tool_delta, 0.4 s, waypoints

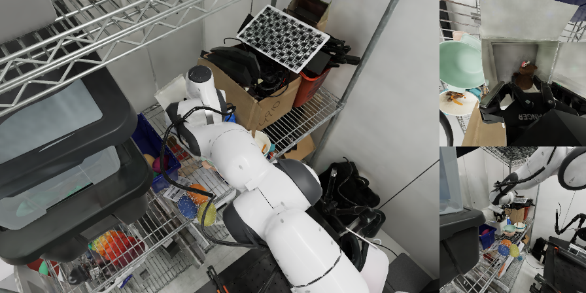R -71 990 737, -6 97 23, -72 -20 67, 54. Camera 1098, 1 85 53, 100 -1 0

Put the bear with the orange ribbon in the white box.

R494503431500500500500
